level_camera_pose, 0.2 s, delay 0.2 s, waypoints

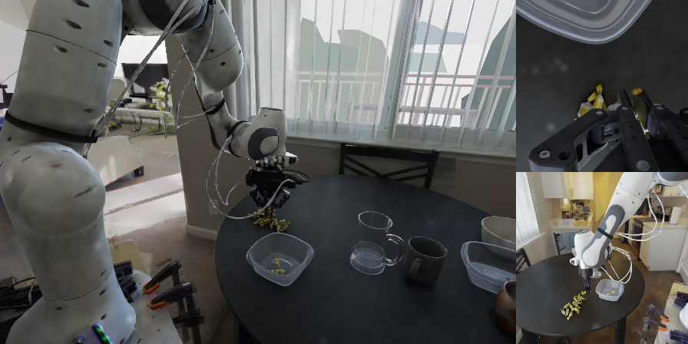R 37 495 790, -1 100 -1, -99 -1 16, 14. Camera 584, 0 40 92, 100 0 0
R509624448499600499401499516014

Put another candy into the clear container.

R513622438500600500401500517000
